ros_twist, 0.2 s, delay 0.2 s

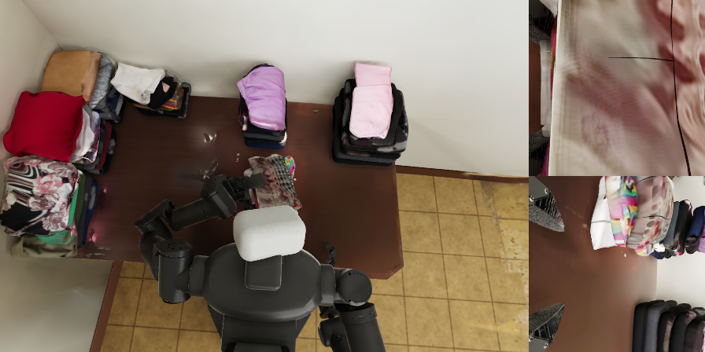R 163 -193 51, 89 12 -43, 14 -99 0, 92. L 342 54 10, 12 -40 -91, -96 -28 0, 92. Camera 1 5 1294, 32 1 -95, 6 -100 1

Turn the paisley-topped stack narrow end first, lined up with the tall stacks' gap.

right_twist: {linear: {x: -0.002, y: 0.023, z: -0.007}, angular: {x: -0.02, y: -0.03, z: -0.14}}
right_gripper: {position: 0.092}
left_twist: {linear: {x: 0.018, y: -0.128, z: -0.001}, angular: {x: -0.02, y: -0.01, z: -0.22}}
left_gripper: {position: 0.092}
